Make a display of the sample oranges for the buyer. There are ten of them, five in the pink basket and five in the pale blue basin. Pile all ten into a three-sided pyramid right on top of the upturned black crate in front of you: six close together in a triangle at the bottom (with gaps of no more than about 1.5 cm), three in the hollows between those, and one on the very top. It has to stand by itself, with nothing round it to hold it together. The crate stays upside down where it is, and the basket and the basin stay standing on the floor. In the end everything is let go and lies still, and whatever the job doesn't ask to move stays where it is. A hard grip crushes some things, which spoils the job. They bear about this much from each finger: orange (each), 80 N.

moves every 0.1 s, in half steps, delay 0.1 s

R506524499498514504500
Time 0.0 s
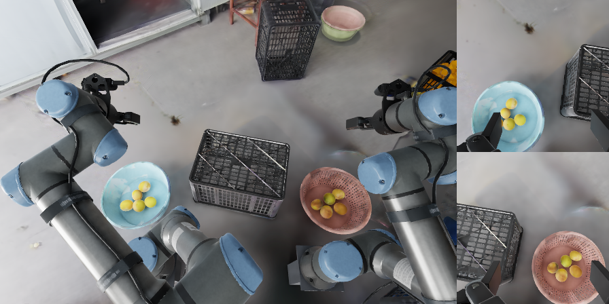C560 R608662369500588548600501498087 L416663373501588548600499500087

R510550499495526507500
R520594498493542511500
R526618497491546511500
R532642496489554513500
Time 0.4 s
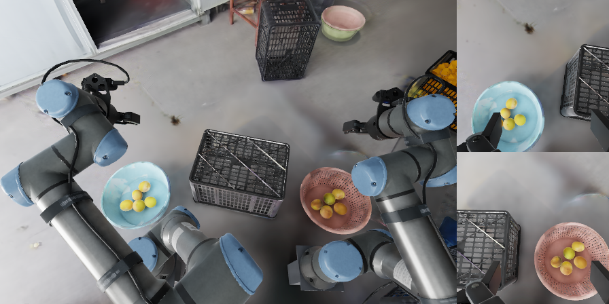C560 R610673368504590544598506480087 L416663373501588548600499500087

R532646498489558513500
R532654498490562515493
R532654496488566516493
R534654496488568518490
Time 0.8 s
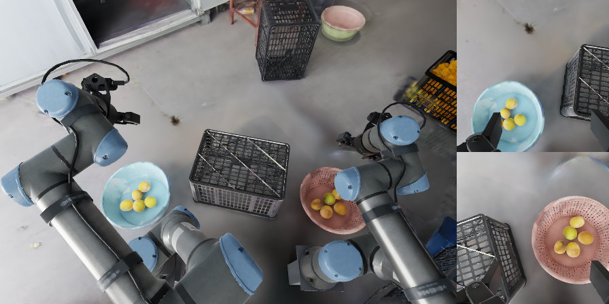C560 R616700368511593535583511446084 L416663373501588548600499500087

R530652497488570518500
R530654497488570518500
R528654495486572518500
R526656495486570518500
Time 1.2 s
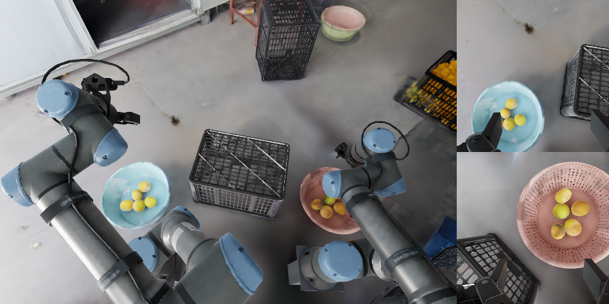C560 R621728367513597523550513414077 L416663373501588548600499500087

R524656495488570518500
R522656495488566518500
R522656495488564518500
R518656496490558515500
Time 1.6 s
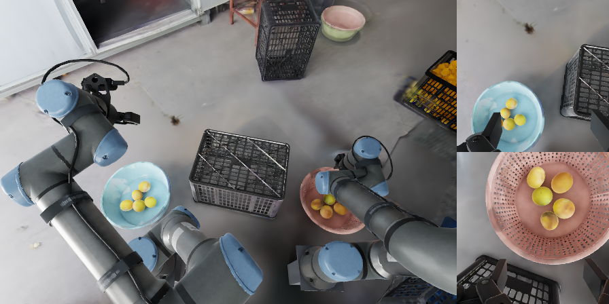C560 R625756367509599510508509401077 L416663373501588548600499500087

R516656496489554513500
R514656496491548511500
R512656499491542511500
R508650499495528507500
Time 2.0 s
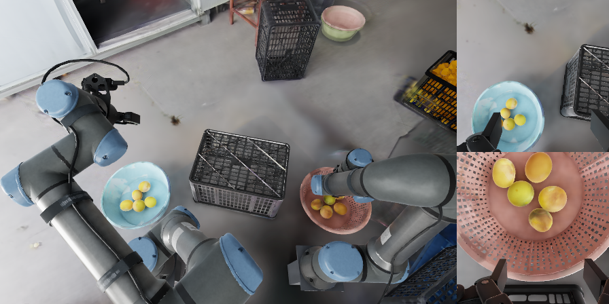C560 R628785366502600502474502403077 L416663373501588548600499500087

R506644499496514504500
R504614498
R504588500
R502544500
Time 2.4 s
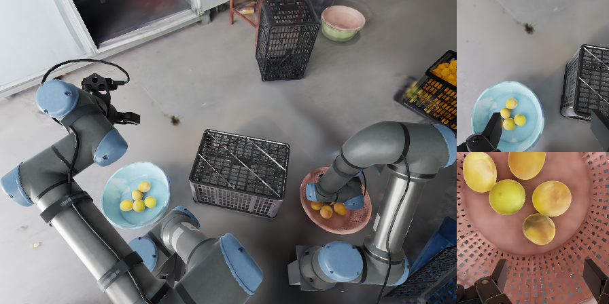C560 R629809366500600500465500406077 L416663373501588548600499500087

R502520500
hold
hold
R500528500
R500556500
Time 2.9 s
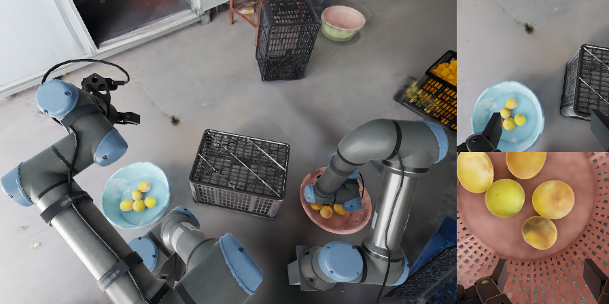C560 R629813366500600500465500406077 L416663373501588548600499500087

R502602500
R502626500
R502632498
R500618498
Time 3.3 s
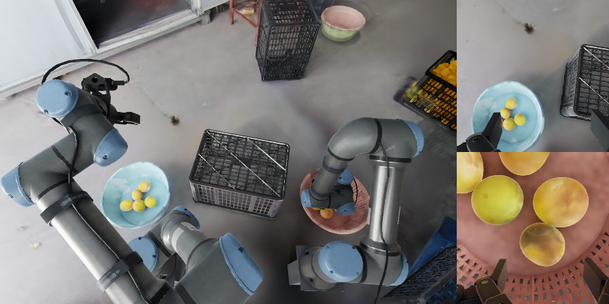C560 R630831366500600500465500406077 L416663373501588548600499500087

R500584498
R500564498
R500530498500500500460
R500516500500500500460
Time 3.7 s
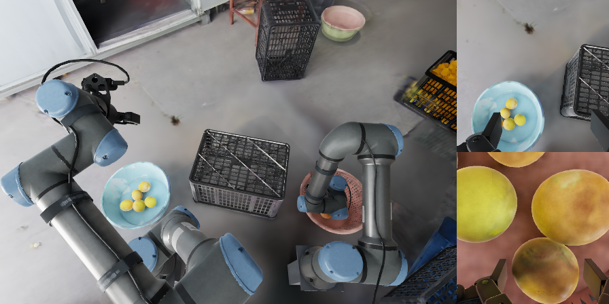C560 R630846366500600500465500406076 L416663373501588548600499500087

R500502500500500500460
R500502500500500500460
R500500500500500500460
R500500500500500500460
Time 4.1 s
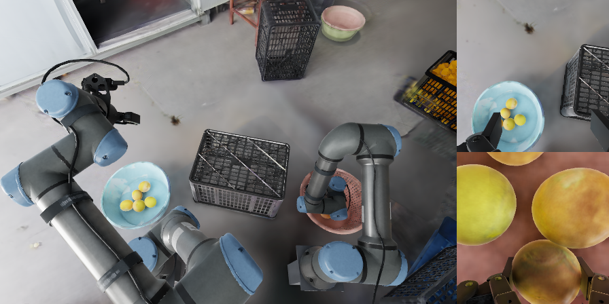C560 R630847366500600500465500406061 L416663373501588548600499500087

R500476500500500500460 L488522497498508502500
R500452500 L477542497495516505500
R500406500 L455580493491524507500
R498380502 L445602492489526507500
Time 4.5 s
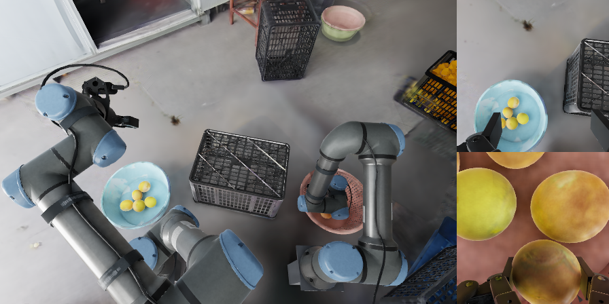C560 R630841365500600499465499406061 L413668372502589546600501494087

R495354505500490500490 L430626488489530507500
R489350509500480500490 L428630488489534507500
R478348515502468500490 L426632488487538510500
R468350518502462500490 L426632488487538510500
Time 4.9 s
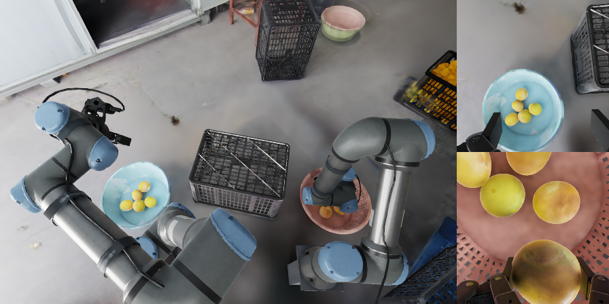C560 R628816366500600499473499404061 L401690370506592539596504474087

R452354524502454500490 L428634486485540510486
R445358527500450500490 L426634486485540510486
R428370535500446500490 L428636488485542512486
R416378540500446500490 L428636488485542512500
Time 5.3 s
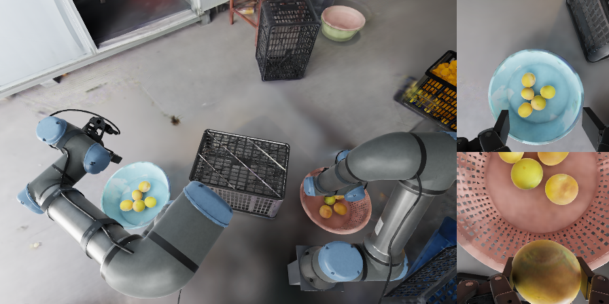C560 R620790370500600499501499400061 L388714368508596528586507450073

R397396548502442500490 L434638488485542512500
R389406551502440500490 L436636487485542510500
R378426557502438500490 L440640489485542510500
R374436561500438500490 L442640489485540510500
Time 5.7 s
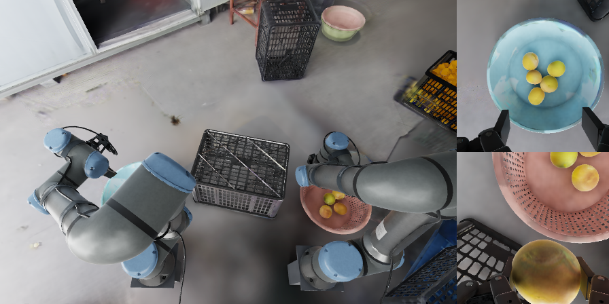C560 R604774377500600499533499405061 L377736366508598518572507431073

R366456562500438500490 L448644490485538510500
R365464564500438500490 L452644489487536510500
R362478562500440500490 L457648491489534507500
R363482564500442500490 L461648492489532507500
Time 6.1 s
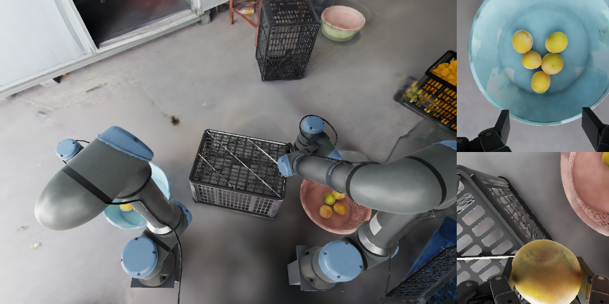C560 R580764388500600500566499425061 L367762365504600508552504415073

R360486563500446500490 L467650494491526507500
R360486563500448500490 L473650495491524507500
R360488561500452500490 L481644496495514505500
R360490563500454500490 L486638498496508500500
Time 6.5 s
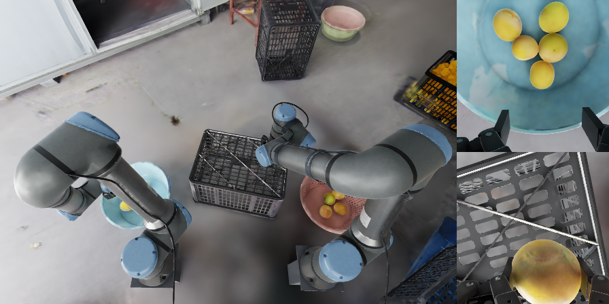C560 R552761401500600500590500456061 L360792363500600501535500406073

R366496560500464500490 L492610499
R372500557500470500490 L494584499
R402510544500484500490 L498542500
R425516533500492500490 L498518500
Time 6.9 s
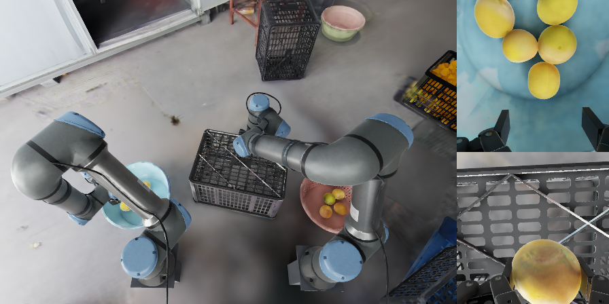C560 R528760412500600500597500477061 L359811363500600499533499406073

R465514514
R485506506
hold
hold
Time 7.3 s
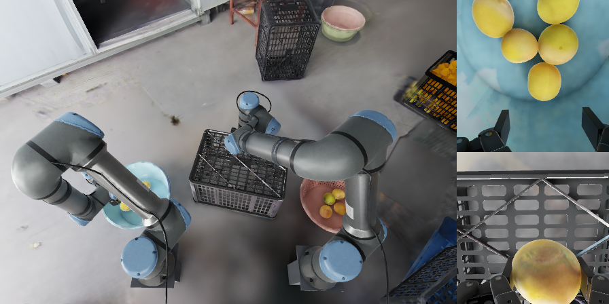C560 R522762415500600500598500479061 L358812363500600499533499406073

R500518498 L502528496
R500534496 L505556493
R500548496 L507602489
R500548496 L507624491
R500544498 L505630493
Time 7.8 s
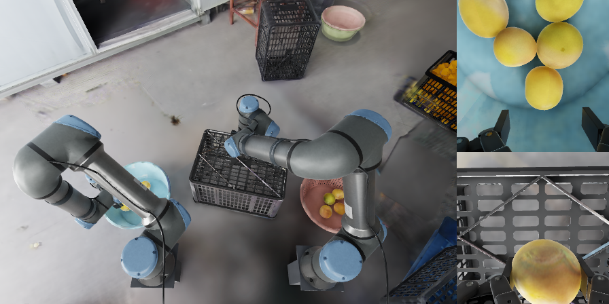C560 R522768415500600500598500479061 L359824362500600499533500406073

R500538498 L504616498
R498526500 L500584498
R498520500 L500560498
R498510500500500500527 L500528500500500500460
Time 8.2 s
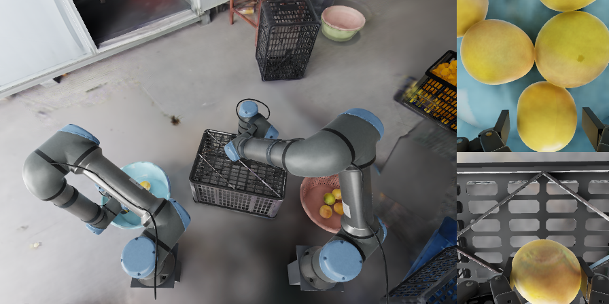C560 R522774415500600500598500479061 L359843361500600499533499406073

R498506500500500500527 L502514500500500500460
R500502498500500500527 L502502500500500500460
R500502498500500500520 L502502500500500500460
R500500498500500500506 L502502500500500500460
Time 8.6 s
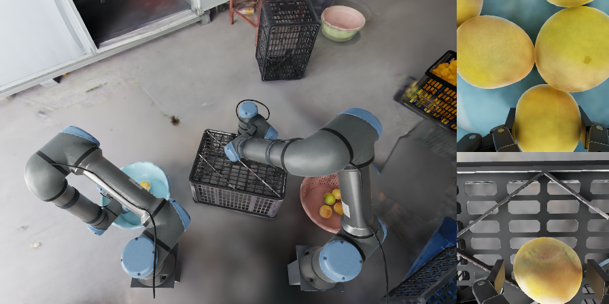C560 R522775415501600500598499479081 L359846361500600500533500406058

L502502500500500500460
L502500500500500500460
hold
R500474500 L502476500
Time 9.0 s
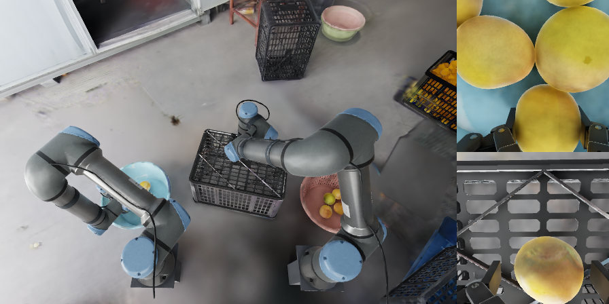C560 R522775415501600500598499479087 L359846361500600500533500406057

R500448500 L502450500
R517412494 L502404502
R537398488 L502378502
R589428467500492502500 L517356506500496500490
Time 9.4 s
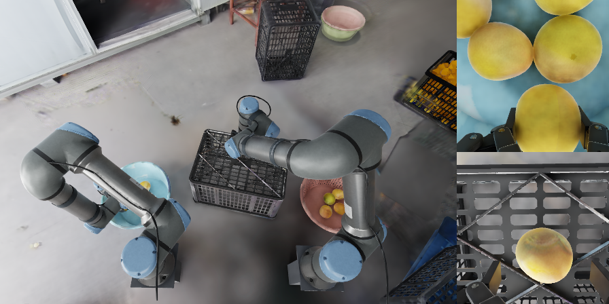C560 R523765414501600500598499479087 L360835361500600499533499406057

R623470453500486500500 L531354508
R650508442500480500500 L556358518500490500490
R647514445500478500500 L571364520502488502490
R649522444500472500488 L594378527502484502490
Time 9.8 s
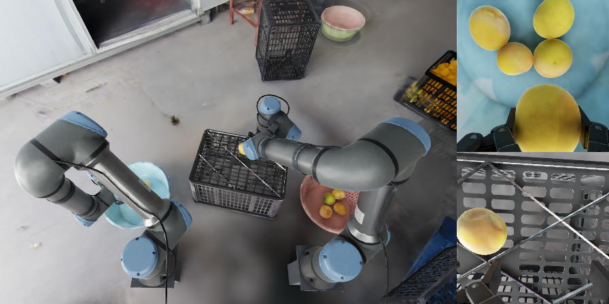C560 R545760405501600500599499488087 L367809363500600499537499407057

R645524445500470500488 L604388528500484500490
R645528445500466500489 L617404533500482500490
R645530445500466500500 L623412532500480500490
R645532445500462500500 L631424535500478500490
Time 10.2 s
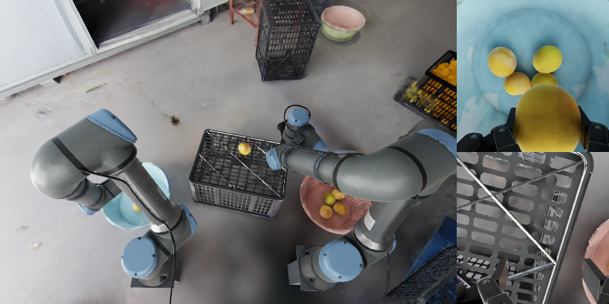C560 R571765395501600499600499507075 L386790368500600500547500412057

R645532445500462502500 L633430535500478500490
R647532445500462502500 L637440536500478500490
R646532443500462500500 L639444538500476502490
R644534443502462500500 L642448540500476500490
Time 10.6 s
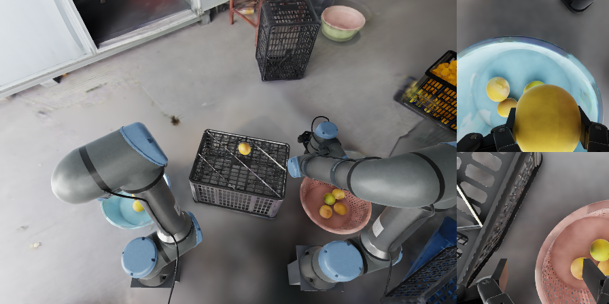C560 R598771385500600499595500531075 L410778375500600500559500419057

R645536445502462500500 L641450538500476500490
R643544445500464500500 L643452538500476500490
R642550443498464500500 L643452538500476500490
R638558444500466500500 L644452540500476500490
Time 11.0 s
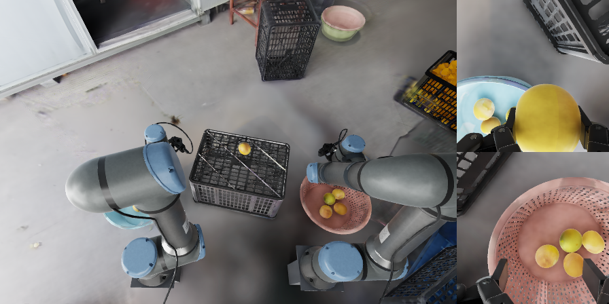C560 R621776376500600500587500550075 L433770381500600499569499428057

R637564446500466500500 L642452540500478500490
R627580449500470500500 L646454539500478500490
R623590451498472500500 L643456538500480500490
R600606460500478500500 L645460537500480500490
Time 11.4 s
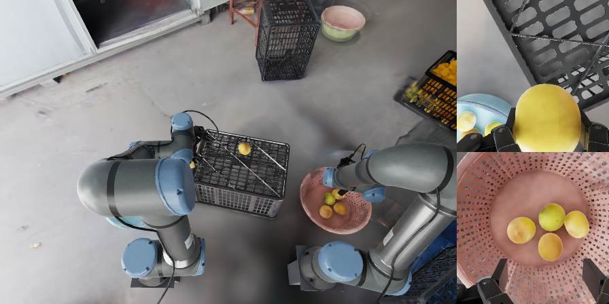C560 R648790365500600500572500569075 L462760389500600500580500440057

R581616468500480500500 L645464537500482500490
R546606479500490500500 L647474537500482500490
R527586487 L648480539500484502490
R505544495 L641502536500488502490
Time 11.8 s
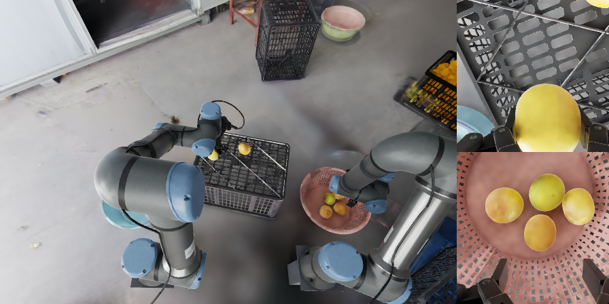C560 R661808360500600500565500576075 L485754395500600500586500449057

R504520498 L633520535500490500490
L589544522
L554554514
L517538504
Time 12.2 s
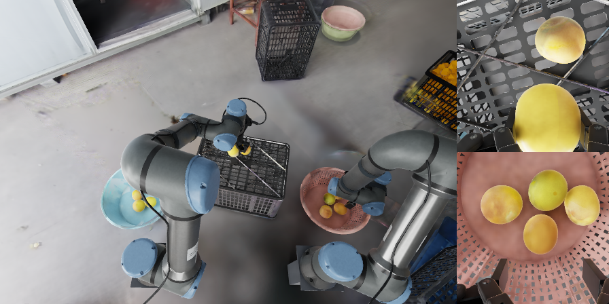C560 R662813360500600500565500576075 L509757402500600500589500455057

L508516501
hold
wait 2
R500528500 L500516498
R500554500 L500534496
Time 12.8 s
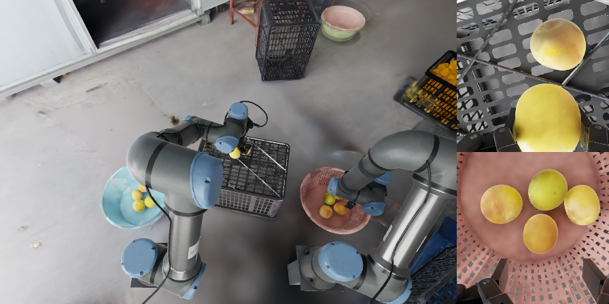C560 R662813360500600500565500576075 L511762402500600500589500455057

R500600500 L500550496
R500624500 L500552498
R500630500 L500546500
R500614498 L502540500
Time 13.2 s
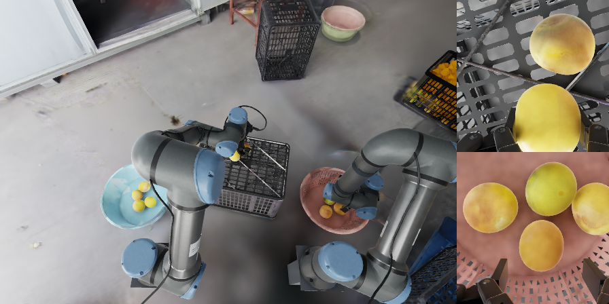C560 R662831360500600500565500576075 L511769402500600500589500455057

R500582500 L502530500
R498560498 L502522500
R500528500500500500460 L500512500500500500531
R498514498500500500460 L500508498500500500531
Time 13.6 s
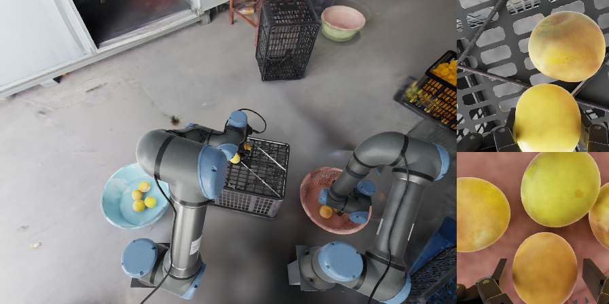C560 R662846360500600500565500576075 L511774402500600500589500455057

R500502500500500500460 L500504498500500500531
R500502500500500500460 L500504498498500500524
R500500500500500500460 L500504498498500500512
R498500500500500500460
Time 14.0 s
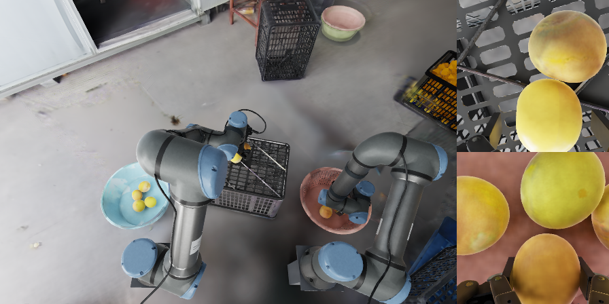C560 R662847360500600500565500576061 L511775402500600500589500455087

hold
hold
R500476500 L500474500
R500452500 L500448500
R498406502 L477412495
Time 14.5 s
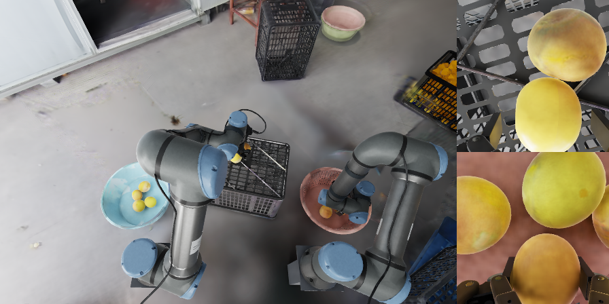C560 R662846360500600500565500576060 L511775402500600499589500455087

R498380504 L456400489
R485356508 L404430473502504500500
R473354511 L371472463
R448356518 L344510454500508500495
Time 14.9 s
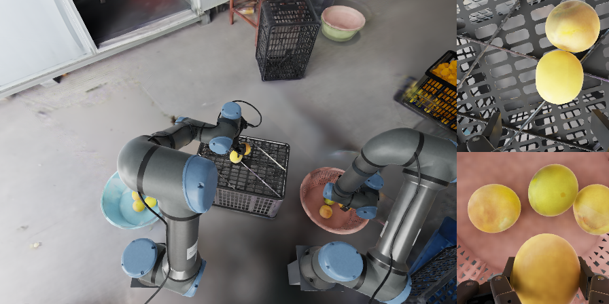C560 R660823360500600500565500576060 L501759399500600500589500454087

R434362522 L348516457500506500495
R413376528 L350526457500508500493
R405384529 L350528457502508500500
R391398535 L348532457502510500500
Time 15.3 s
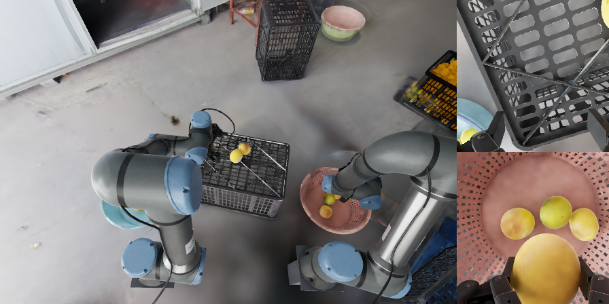C560 R648799364500600500565500576060 L473763390500600499587500450081

R385404536 L350534457500510500500
R375416537 L350536457500510500500
R371422537 L352538457500510500500
R366432540 L352544457502510500500
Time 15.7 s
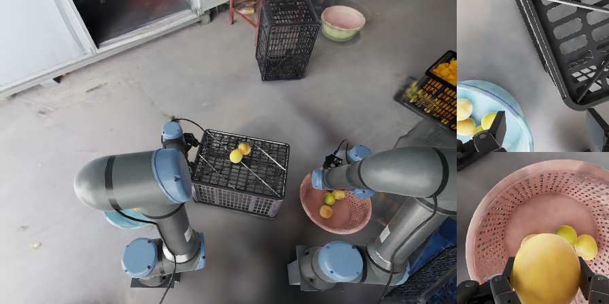C560 R629784369500600500565500576060 L449769383500600499584499445080

R364436540500502500490 L354550457500510500500
R362440542 L356560456500510500500
R362442540 L358566458500508500500
R362446542 L367580461500508500500
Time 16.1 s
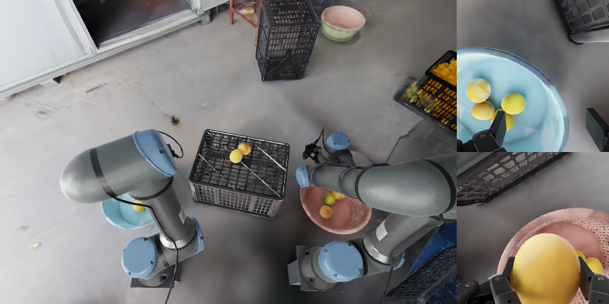C560 R602772377500600499566500575060 L419779374500600500579500439080

R362446540 L375592462500508500500
R360448543 L398608468500508500500
R360448541 L416618474
R358452543502502500490 L452606485
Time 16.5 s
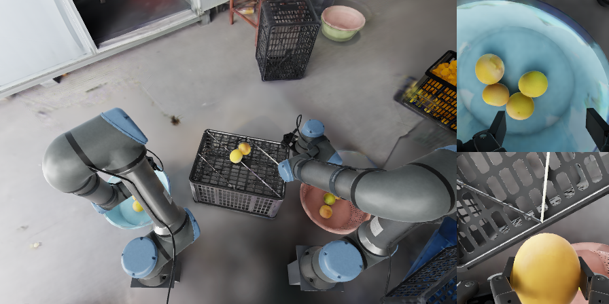C560 R580763383500600499566500575060 L399794369500600500577500436080

R358456541 L473586493
R356466541 L494544499
R356472541 L496518498
R363494538
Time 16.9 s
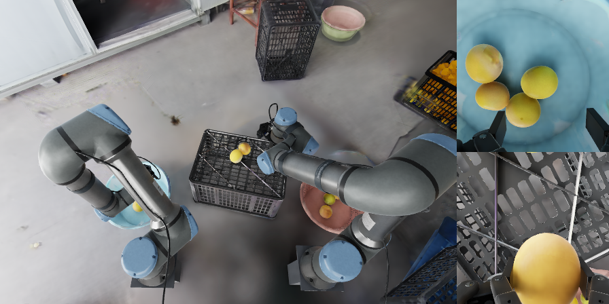C560 R551755392500600500566500575060 L393811366500600500576500435080

R369512537
R412538524
R448550516
R485536506
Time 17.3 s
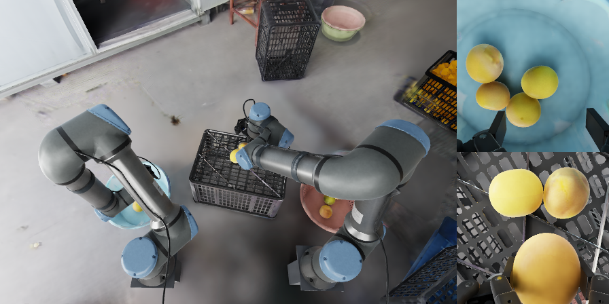C560 R530758398500600500566500575060 L392810366500600500576500435080

R492516501
hold
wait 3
R500516500 L500528502
R502532498 L500556502
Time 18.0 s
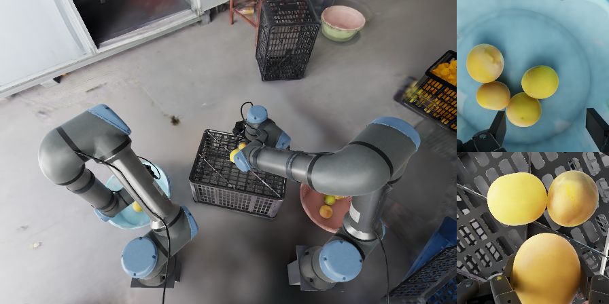C560 R529762398501600500566500575060 L392810366500600500576500435080

R502550498 L500602502
R500552498 L502626502
R498546500 L504632500
R498538500 L504618500
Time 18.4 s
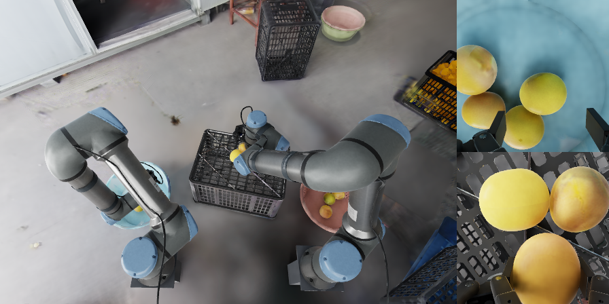C560 R529769398500600500566500575060 L392828367500600500576500435080

R500528502 L502584500
R500522500 L502562500
R500512500498502500527 L502530500500502500460
R500506500498502500527 L502516500500502500460
